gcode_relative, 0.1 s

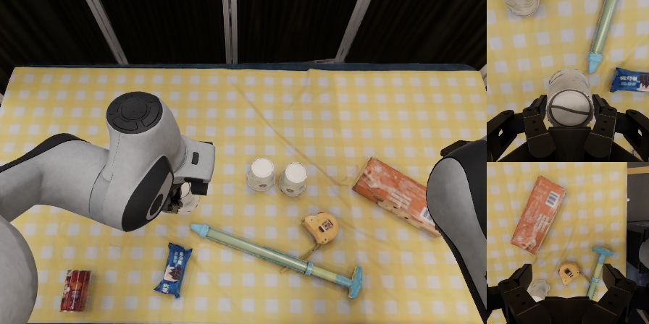R 333 -329 295, -1 0 -100, -100 3 1, 85. L 360 141 157, 0 0 -100, -100 2 0, 56. Camera 150 -12 872, 37 3 -93, 8 -100 0

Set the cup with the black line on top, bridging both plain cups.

T2 G91 G1 X5.4 Y-13.4 Z2.5 A0.0 B0.0 C0.0 S55.8
